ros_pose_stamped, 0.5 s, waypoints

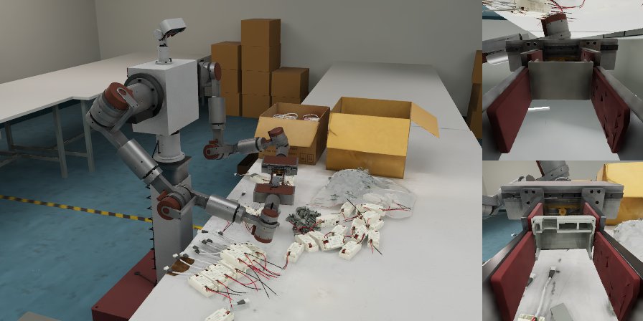R 496 -20 166, -19 98 0, 98 19 -2, 39. L 491 6 176, 19 -98 -11, 98 19 -1, 39. Camera 944 -1676 885, -32 88 -34, 94 34 0
right_pose: {position: {x: 0.4963, y: -0.0197, z: 0.1662}, orientation: {x: -0.456, y: -0.541, z: -0.445, w: 0.548}}
right_gripper: {position: 0.0385}
left_pose: {position: {x: 0.4914, y: 0.0061, z: 0.1758}, orientation: {x: 0.472, y: 0.576, z: -0.427, w: 0.514}}
left_gripper: {position: 0.0386}

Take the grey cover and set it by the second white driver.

right_pose: {position: {x: 0.4974, y: -0.0279, z: 0.1671}, orientation: {x: -0.457, y: -0.541, z: -0.445, w: 0.548}}
right_gripper: {position: 0.0536}
left_pose: {position: {x: 0.4968, y: 0.0247, z: 0.1741}, orientation: {x: 0.473, y: 0.581, z: -0.424, w: 0.509}}
left_gripper: {position: 0.0000}
